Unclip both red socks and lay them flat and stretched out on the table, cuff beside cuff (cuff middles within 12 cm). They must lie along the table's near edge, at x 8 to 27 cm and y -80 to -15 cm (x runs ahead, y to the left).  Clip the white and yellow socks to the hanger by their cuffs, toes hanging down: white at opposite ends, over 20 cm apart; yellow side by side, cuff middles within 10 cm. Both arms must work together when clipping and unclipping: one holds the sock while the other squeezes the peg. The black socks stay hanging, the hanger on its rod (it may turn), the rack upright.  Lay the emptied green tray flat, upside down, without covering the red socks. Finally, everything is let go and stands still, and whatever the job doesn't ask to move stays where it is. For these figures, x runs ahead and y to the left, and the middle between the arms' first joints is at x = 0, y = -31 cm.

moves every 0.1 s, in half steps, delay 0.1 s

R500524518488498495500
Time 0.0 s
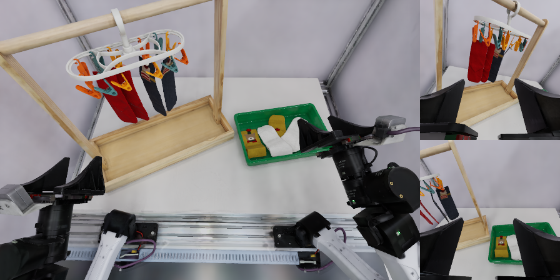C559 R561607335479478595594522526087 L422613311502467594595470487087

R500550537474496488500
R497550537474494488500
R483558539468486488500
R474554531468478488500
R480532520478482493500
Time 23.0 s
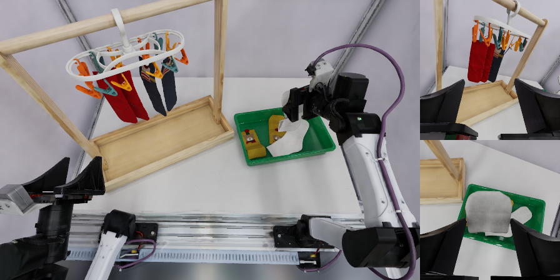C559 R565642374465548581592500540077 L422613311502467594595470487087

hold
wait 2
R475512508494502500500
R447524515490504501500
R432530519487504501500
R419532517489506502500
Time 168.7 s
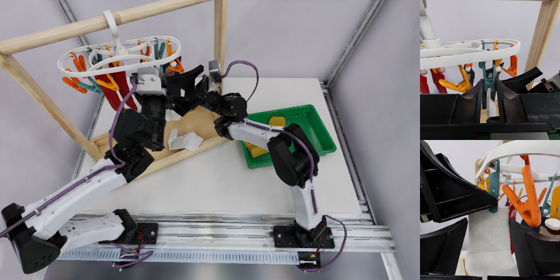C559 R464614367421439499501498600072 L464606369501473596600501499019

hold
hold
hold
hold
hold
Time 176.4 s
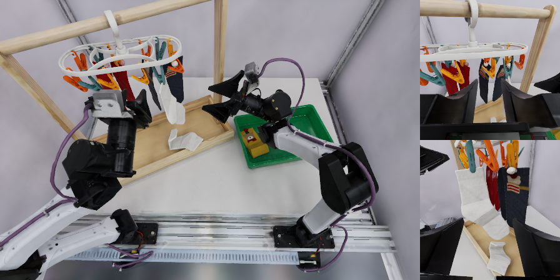C559 R495628371408471525522513597086 L449600350503469595600496496038

R575594544459532464500 L485552497489510512500
R576596542459534464500 L505550503488508510500
R579598540459534464500 L525552513488508510500
R581600538457534463500 L522548513489504509500
R581598535459532464500 L516542512492502507500
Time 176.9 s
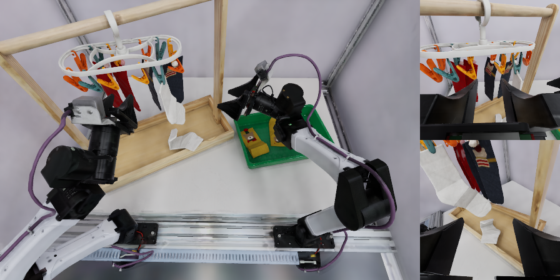C559 R509638378412494547544525586086 L443601347507469595600498493038

R583590534460532466500 L513538512492502507500
R583578534463532466500 L509530511494500505500
R583562534467530468500 L505514506
R583552531470530468500 L500504503
R582554530470530468500
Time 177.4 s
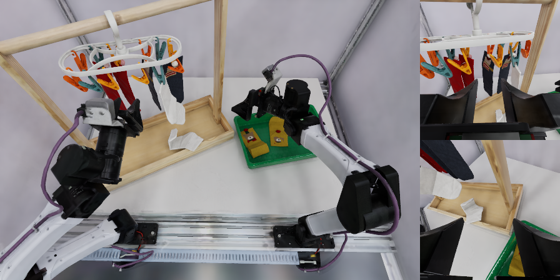C559 R524653384426523563567533567086 L446606348509473596600501491038

R582562530467530468500
R583568531464530468500
R585576534462530469500
R587584533460530469500
R586584529460530469500
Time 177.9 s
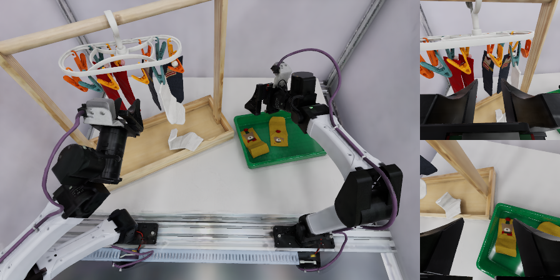C559 R539660390446546570584529546086 L446606349509473596600501491038

R586578529461530470500
R585574527462530469500
R586572529462530469500
R587574527462530469500
R589574526461530470500
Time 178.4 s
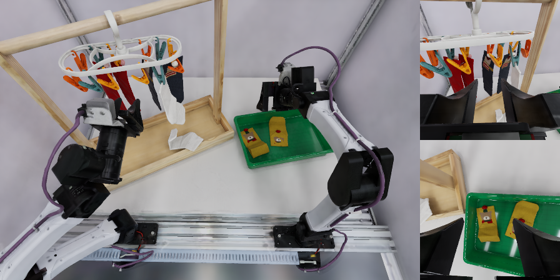C559 R554670396470568567595520522086 L446606349509473596600501491038

R589578523461530470500
R589580520462530472500
R567568510470524478500
R555570505474520483500
R541566504478516487500
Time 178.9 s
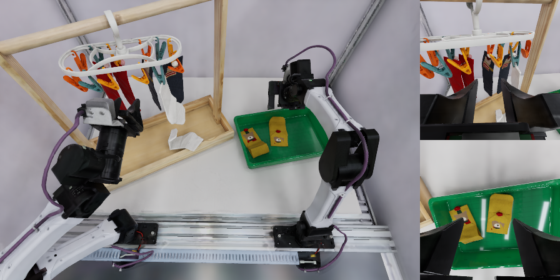C559 R568681401494582557600506503086 L446606349509473596600501491038

R532558509484512490500
R525558510488510495500
R518556506492508499500
R512550505494506502500
R510554505494504502500
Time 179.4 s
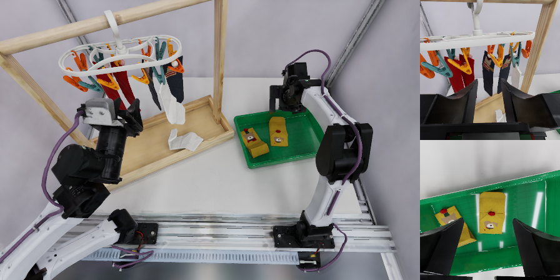C559 R573687401501585552600500498086 L445606349508473596600501492038

R508558503494504502500
R505558503494504502500
R505560503494504502500
R507558505494504502500
R505556503494502502500
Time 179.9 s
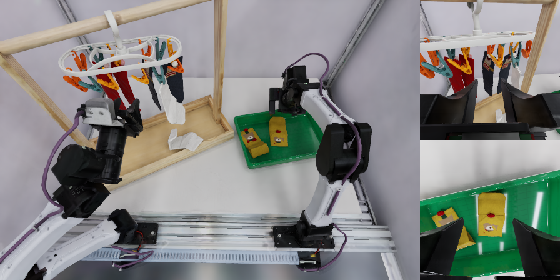C559 R573691401502585552600499498086 L445606349508473596600501492038

R505550503494502502500
R505544503494502502500
R505540503494502502500
R506540500494502502500
R506540500491502502500
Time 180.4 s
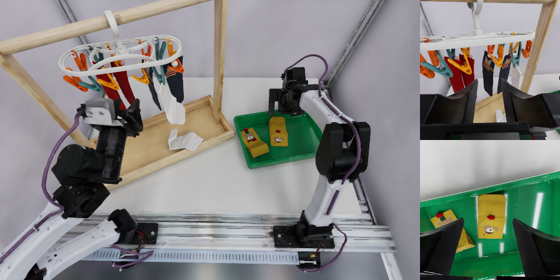C559 R573692402502585553600499498086 L445606349508473596600501492038

R504536499491502502500
R502524499494502502500
R497506500
R496492501
R496492501
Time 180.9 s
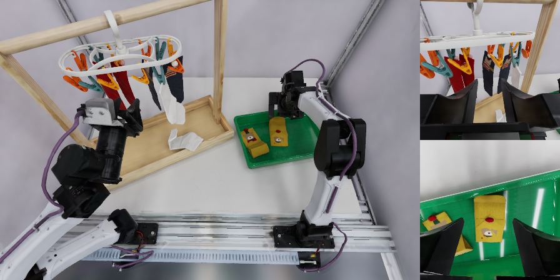C559 R574698401502587549600499496086 L445606349508473596600501492038

R497492500
R497492500
R497492500
R498492501
R498492501
R500492500
R500494500
R500494500
R500494500
R500494500
R500494500
R500494500
R500494500
R500494500
R500496500
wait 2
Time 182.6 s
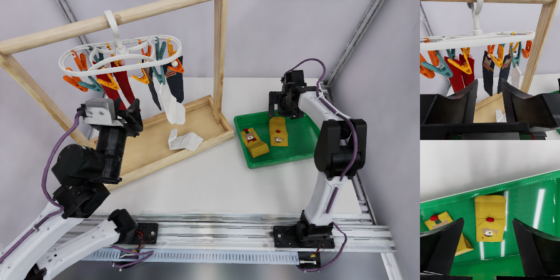C559 R574697401502587550600500496086 L445606349508473596600501492038

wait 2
R503514503500498497500 L483500502
R504528505500496497500 L466502500
R505538506499494496500 L453502501
R507546508499494496500 L459502496500510500500
R505548509499494496500 L469504495500516500500
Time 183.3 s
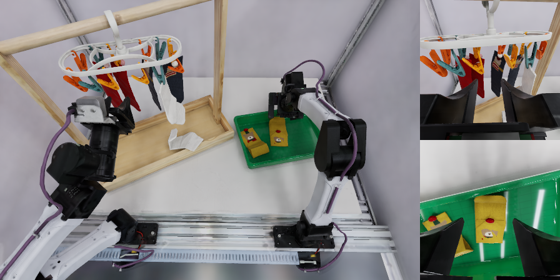C559 R574699401502587550600500497086 L437606350502473596600501498038

R504556507 L478506496497520500500
R504562505 L483504496497522500500
R504566505495498497500 L486502493497524500500
R504562502495498497500 L488496492500524500500
R504554502493498498500 L488492489502526499500
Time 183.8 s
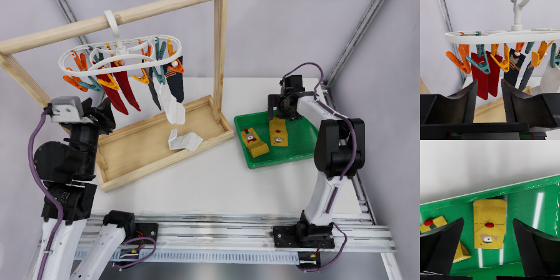C559 R574702402502585552600499498086 L424608351498474597600500502038

R503544500493498498500 L491490489504526499500
R504538502493498498500 L492490491504526499500
R503538500493498498500 L499490496504528499500
R503540500493498498500 L503492500503526500500
R503534500493498498500 L504498505500524500500
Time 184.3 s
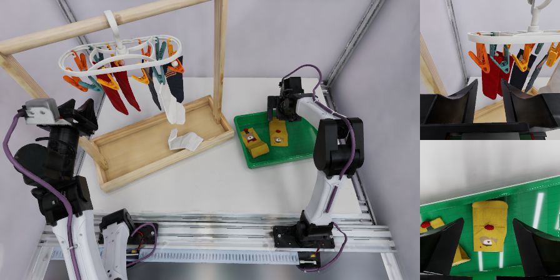C559 R574705403502586552600499498086 L414607350500473596600499500038

R503522500 L513500502500522500500
R503506500 L510500499503518500500
R503494503 L507500499503514500500
R500492503 L498502501503510500500
R500494503 L494506502500508500500
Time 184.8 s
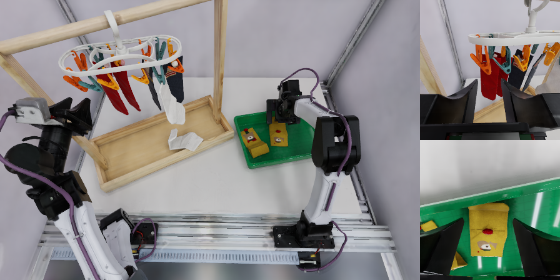C559 R575709402502587549600498499086 L413606350508473596600500492038

R498494501 L491508505499506498500
R498494501 L493510504499506498500
R498494501 L498510504499506498500
R498494501 L503510503499506498500
R498494501 L504508502
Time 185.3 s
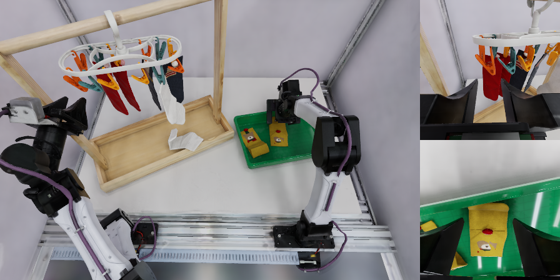C559 R575709402502587549600498499086 L411606350509472596600500491038

R498494501 L504510502
R498494501 L501510502
R498494501 L503510503
R498494501 L500510503
R498494501 L500506503
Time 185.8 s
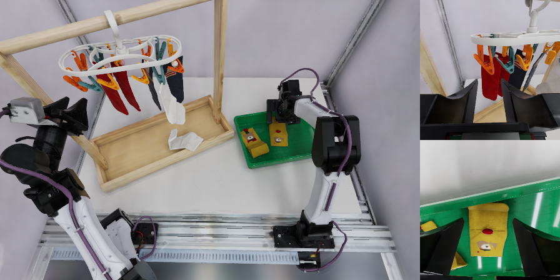C559 R575709402502587549600498499086 L411607350510473596599500489038

R498494501
R498494501
R498494501
R498494501
R500494503
R500494503
R500494503
R500494503
R500494503
R500494503
R500496503
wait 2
